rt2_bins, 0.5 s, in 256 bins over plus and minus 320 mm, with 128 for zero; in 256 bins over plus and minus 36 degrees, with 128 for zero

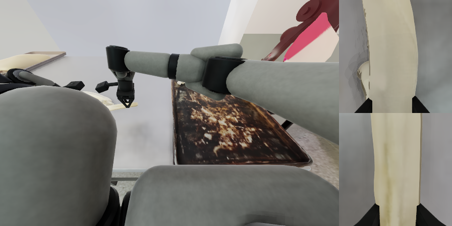R 441 266 97, -4 20 -98, 97 22 1, 23. L 402 451 97, 3 -48 -88, -100 -8 1, 25. Base. Camera 66 61 422, 70 0 -72, 0 -100 0

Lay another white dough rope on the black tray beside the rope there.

0 134 108 134 128 124 128 193 136 109 134 128 126 128 187 128 128 128
